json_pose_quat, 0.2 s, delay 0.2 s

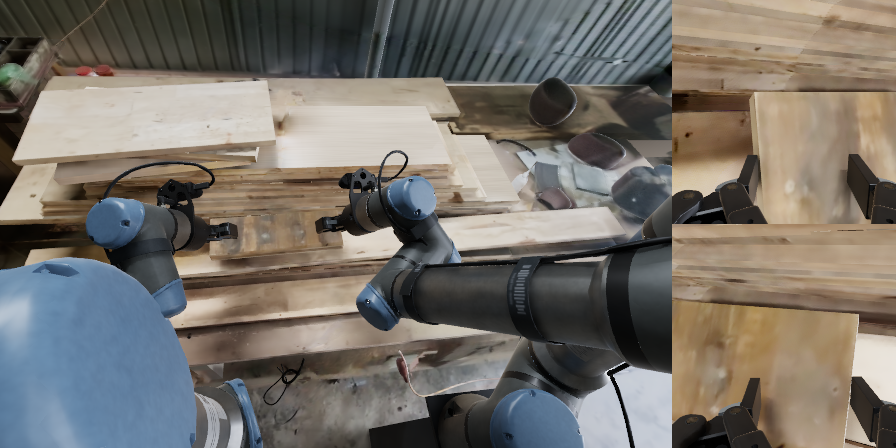R 464 -51 180, 38 37 -85, 23 -93 -30, 62. L 454 216 177, 44 -28 -85, -4 -95 30, 62. Camera 25 43 849, 55 -13 -82, -10 -99 9
{"right": {"position": [0.464, -0.051, 0.180], "rotation": [0.175, -0.958, -0.082, -0.211], "gripper": 0.062}, "left": {"position": [0.454, 0.216, 0.177], "rotation": [0.151, 0.962, 0.014, 0.228], "gripper": 0.062}}

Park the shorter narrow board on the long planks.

{"right": {"position": [0.458, -0.060, 0.162], "rotation": [0.179, -0.957, -0.078, -0.212]}, "left": {"position": [0.451, 0.200, 0.158], "rotation": [0.157, 0.961, 0.007, 0.226]}}
